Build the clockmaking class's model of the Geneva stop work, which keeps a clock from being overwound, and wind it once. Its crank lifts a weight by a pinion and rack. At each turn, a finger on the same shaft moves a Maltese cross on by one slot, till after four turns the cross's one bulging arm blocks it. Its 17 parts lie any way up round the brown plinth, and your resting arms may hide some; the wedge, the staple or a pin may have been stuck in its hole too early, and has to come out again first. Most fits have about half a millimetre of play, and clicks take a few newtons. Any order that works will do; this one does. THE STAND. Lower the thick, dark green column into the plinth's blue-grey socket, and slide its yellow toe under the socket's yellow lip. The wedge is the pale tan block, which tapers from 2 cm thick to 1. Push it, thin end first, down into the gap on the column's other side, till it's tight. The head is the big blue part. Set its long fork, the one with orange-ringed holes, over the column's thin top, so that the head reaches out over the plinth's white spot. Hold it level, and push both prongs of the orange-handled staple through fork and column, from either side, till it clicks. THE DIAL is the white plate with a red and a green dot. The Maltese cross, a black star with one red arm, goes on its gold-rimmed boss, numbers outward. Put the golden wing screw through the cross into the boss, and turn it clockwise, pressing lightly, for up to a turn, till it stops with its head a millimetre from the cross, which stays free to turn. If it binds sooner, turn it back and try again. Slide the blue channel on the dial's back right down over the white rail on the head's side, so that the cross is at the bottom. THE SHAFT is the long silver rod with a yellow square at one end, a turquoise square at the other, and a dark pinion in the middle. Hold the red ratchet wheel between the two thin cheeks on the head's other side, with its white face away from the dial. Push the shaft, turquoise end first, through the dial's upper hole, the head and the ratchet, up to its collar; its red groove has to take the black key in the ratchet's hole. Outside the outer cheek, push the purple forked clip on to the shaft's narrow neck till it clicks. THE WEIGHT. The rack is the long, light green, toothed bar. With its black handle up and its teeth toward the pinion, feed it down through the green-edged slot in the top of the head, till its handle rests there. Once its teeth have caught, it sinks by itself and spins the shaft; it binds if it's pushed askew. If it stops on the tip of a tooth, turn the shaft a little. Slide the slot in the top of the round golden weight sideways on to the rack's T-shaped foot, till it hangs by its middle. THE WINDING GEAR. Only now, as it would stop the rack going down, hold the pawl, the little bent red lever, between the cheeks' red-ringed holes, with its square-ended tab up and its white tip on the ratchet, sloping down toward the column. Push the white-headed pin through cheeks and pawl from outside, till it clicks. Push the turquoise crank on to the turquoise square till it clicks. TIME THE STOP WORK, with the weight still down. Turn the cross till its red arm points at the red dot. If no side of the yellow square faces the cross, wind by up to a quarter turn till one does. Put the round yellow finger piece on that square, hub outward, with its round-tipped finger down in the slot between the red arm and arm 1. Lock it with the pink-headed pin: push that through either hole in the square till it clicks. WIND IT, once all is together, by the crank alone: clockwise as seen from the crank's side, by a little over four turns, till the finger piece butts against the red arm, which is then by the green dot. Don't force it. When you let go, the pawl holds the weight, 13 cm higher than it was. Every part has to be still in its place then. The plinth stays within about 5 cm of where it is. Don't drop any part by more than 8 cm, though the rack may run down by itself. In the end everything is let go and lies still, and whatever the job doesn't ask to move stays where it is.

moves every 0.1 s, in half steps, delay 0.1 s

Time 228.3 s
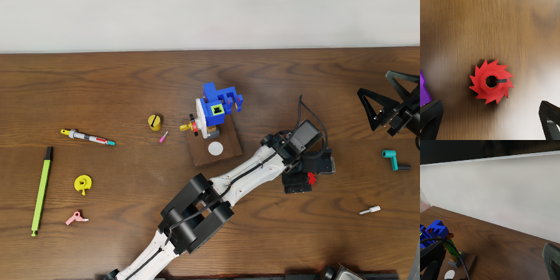C568 R582638336440515579580521557088 L568726314550586502502501400085

L507518499
L506520498
L507516499
L507514499
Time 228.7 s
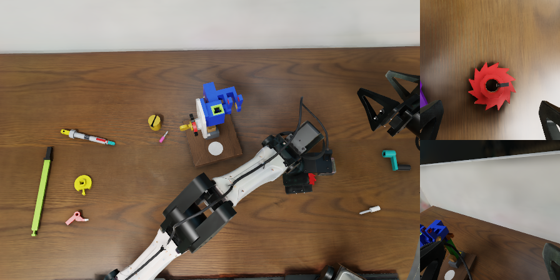C568 R582638336440515579580521557088 L569728314550586501502501400085

L507514499
L507516499
L507518499
L507518499
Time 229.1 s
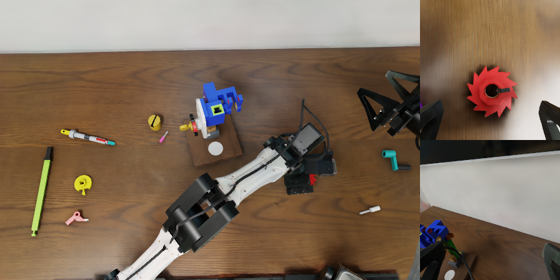C568 R582638336440515579580521557088 L570730314550586502502501400085

L507518499
L507516499
L507516499
L507516499
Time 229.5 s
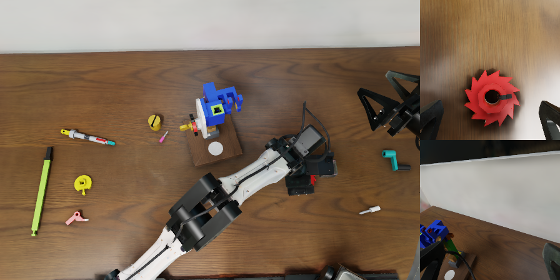C568 R582638336440515579580521557088 L571733314550586502502501400085

L507516499
L507516499
L507516499
L504512499
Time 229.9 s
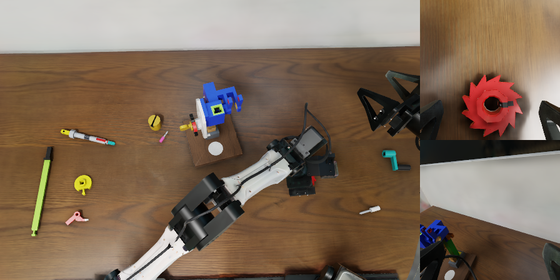C568 R582638336440515579580521557088 L573734314550586502502501400085

L502508499
L500506500
L500504500
L500504500
L500504500
hold
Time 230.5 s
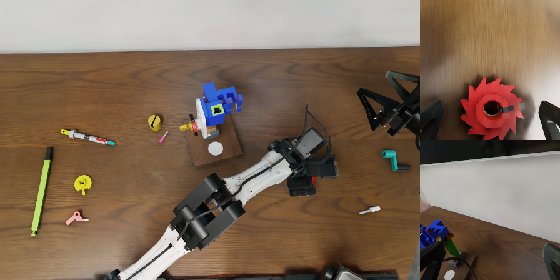C568 R582638336440515579580521557088 L573735314550586502502501400085

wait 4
L499502498
L499504498
L499504498
L499504498
L497504497
L497504497
L497504497
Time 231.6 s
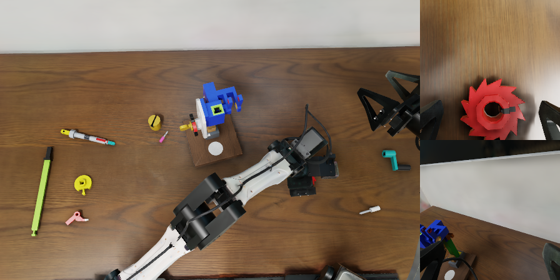C568 R582638336440515579580521557088 L573735314550586502502501400085

L496504495
L496504498
L496504498
L496504498
L496504498
L496504498
L496504498
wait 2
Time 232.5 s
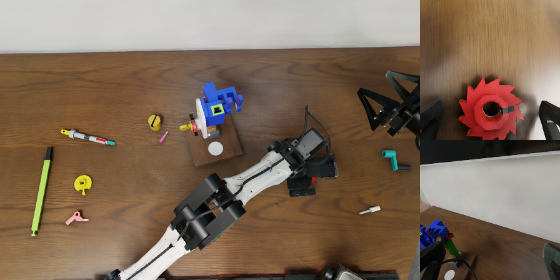C568 R582638336440515579580521557088 L573736314550587501502500400085

hold
hold
L500498500500500500460
L500498500500500500460
L501498502500500500460
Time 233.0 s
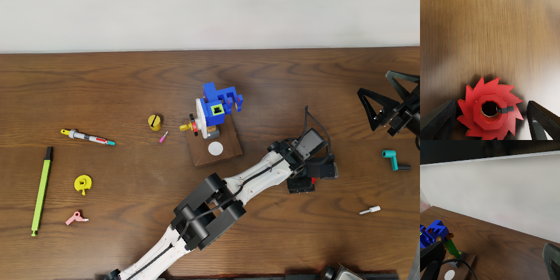C568 R582638336440515579580521557088 L573736314550587501502500400058

L501498502500500500460
L501498502500500500460
L501498502500500500460
hold
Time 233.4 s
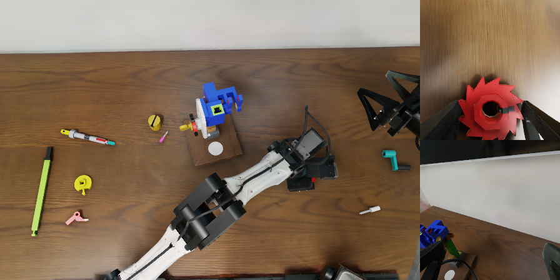C568 R582638336440515579580521557088 L573736314550587501502500400053

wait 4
R497500500500500500460 L501496502
R496500501500500500460 L501494502
R496500501500500500460 L501490502
R496500501500500500473 L503486503
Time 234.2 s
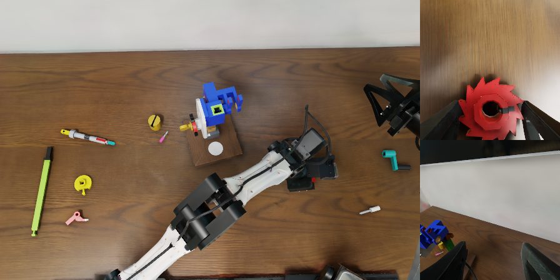C568 R582638336440515579580521557044 L573736314550587501502500400053

R494500499500498500485 L503476503
R494500499 L504468505
R494500499 L504456505
L505442506
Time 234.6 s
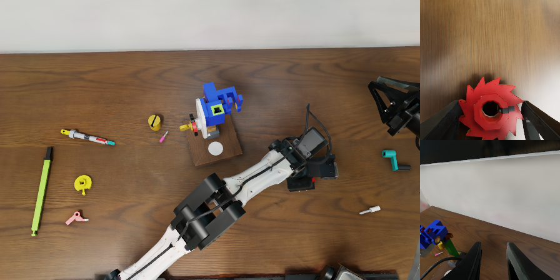C568 R582638336440515579580521556023 L572735313548588500502499400053

L491410515508500491490
L476380525511502486490
L453340528515504480490
L431312533518504475490
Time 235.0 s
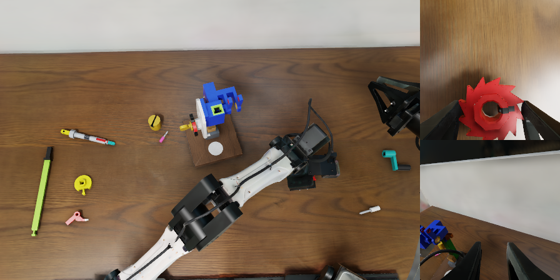C568 R582638336440515579580521556023 L570728314548588500502499400053

L416310530521506472490
L410326517523508474490
L403344502524512475490
L400354494524514475490
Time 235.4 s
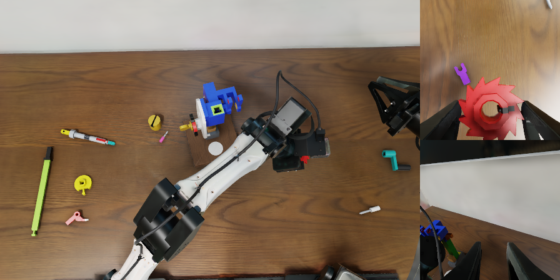C568 R582638336440515579580521556023 L557701320558581509503509400053

R484498500 L397354491528514474490
R469496500500496503500 L395354488533514473490
R432494496496492508500 L394356481538514474490
R401490490496490514500 L396358477544514475490
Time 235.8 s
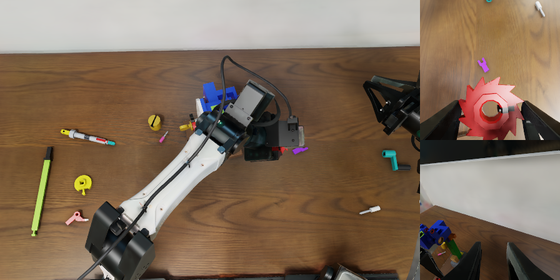C568 R576637337437515576577521560023 L538677321568571520502525403053

R379492478492488519500 L400358476551514477490
R373496472488490523500 L403358476556516477490
R377498464484490528500 L408356479562516481490
R381498458483490530500 L414354483566514482490
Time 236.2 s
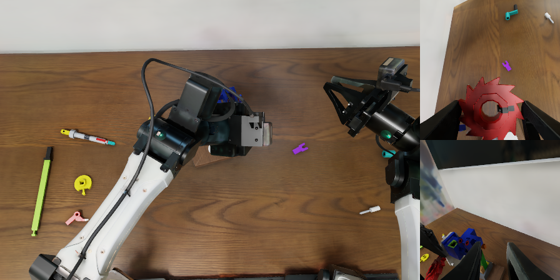C568 R554633332427509568567525569023 L523657320575557533503546412053

R387496448479490535500 L431358492567514487490
R392494441478490536500 L442360498565512491490
R407494434476490537500 L462382500552512494490
R420494434475490536500 L475400497543510496490
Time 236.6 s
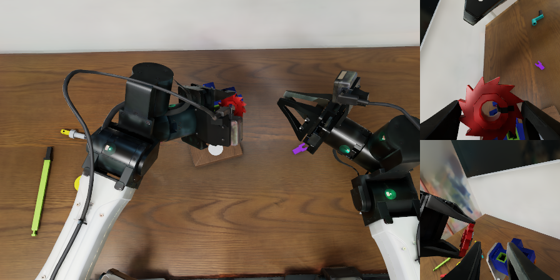C568 R531629320417500556552537577023 L512637322579541546505571429053

R448500452477494529500 L488432489530508496490
R469506471479500522500 L493458488519506498490
R491512495485506513500 L493472488513504497490
R501516504488506507500 L493474488510504497490
